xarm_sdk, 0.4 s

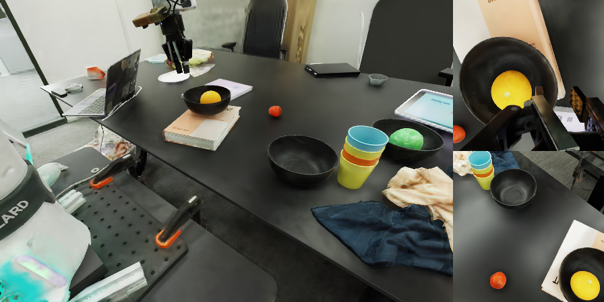R 553 324 182, -1 -19 -98, -1 98 -19, 35. Camera 57 -314 405, 60 54 -59, 65 -76 -2
arm.set_servo_cartesian([552.7, 323.6, 182.3, -169.2, -0.5, -179.6])
arm.set_gripper_position(337)

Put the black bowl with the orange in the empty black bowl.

arm.set_servo_cartesian([566.7, 328.2, 170.8, -168.1, -0.2, -180.0])
arm.set_gripper_position(336)
